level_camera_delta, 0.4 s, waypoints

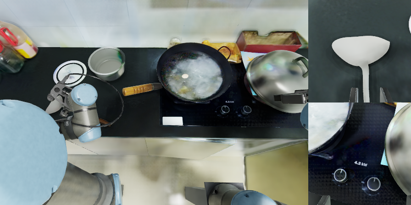R 456 483 268, -20 86 46, 96 9 26, 87. L -419 679 325, -63 74 24, 36 0 93, 29. Camera 741, -1 89 45, 100 1 0

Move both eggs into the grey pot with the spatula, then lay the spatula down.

R500500500500500500501 L484546505500501500499
